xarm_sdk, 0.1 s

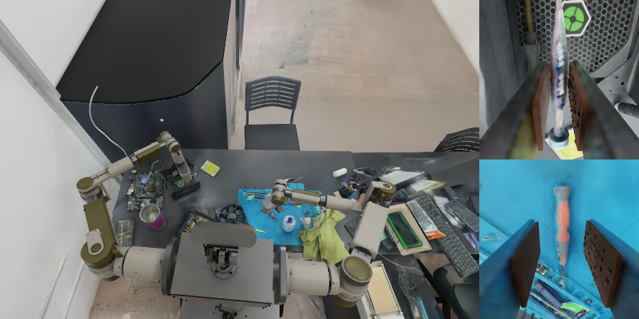R 372 -183 61, -1 1 -100, -70 72 2, 32. L 508 285 81, 1 -1 -100, 85 53 0, 13. Camera -124 -45 1373, 51 3 -86, 8 -100 1
right.set_servo_cartesian([371.8, -182.5, 60.9, 178.9, 0.0, -135.8])
right.set_gripper_position(321)
left.set_servo_cartesian([508.0, 285.1, 81.0, -179.9, 0.7, 122.1])
left.set_gripper_position(131)

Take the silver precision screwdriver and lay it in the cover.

right.set_servo_cartesian([368.8, -183.8, 57.2, 179.6, 0.0, -135.2])
left.set_servo_cartesian([507.7, 286.7, 73.9, -180.1, 0.6, 121.9])
left.set_gripper_position(0)
